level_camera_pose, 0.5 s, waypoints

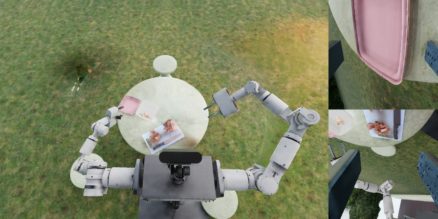R 269 1011 550, -68 72 -11, 40 24 -89, 51. L -392 1281 715, 36 60 71, -27 80 -54, 77. Camera 1355, -2 87 50, 100 2 0
R567753388432572489540524411051 L402820429536560571473580446077

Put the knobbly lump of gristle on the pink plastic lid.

R567753388431572488540523411049 L402819429536560572474580446094
